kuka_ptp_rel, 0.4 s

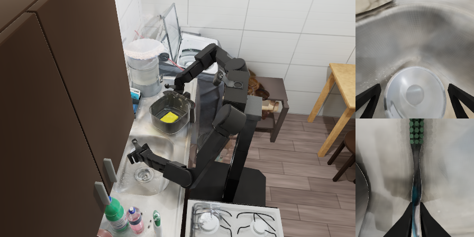R joints -62 57 91 -105 -91 -48 60, 492 -310 159, 2 0 -100, 0 -100 0, 11. L joints 30 -33 -42 70 41 -16 -27, 652 199 94, 62 -46 -63, -59 -81 0, 99. Torso joints 12. Base. Camera 156 1113 1470, 16 -67 -73, -97 -24 0

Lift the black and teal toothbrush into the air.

R: PTP_REL {A1 -3.93, A2 1.13, A3 -0.11, A4 -2.96, A5 0.03, A6 -2.31, A7 5.90}
R: GRIP(0.0)
L: GRIP(99.7)
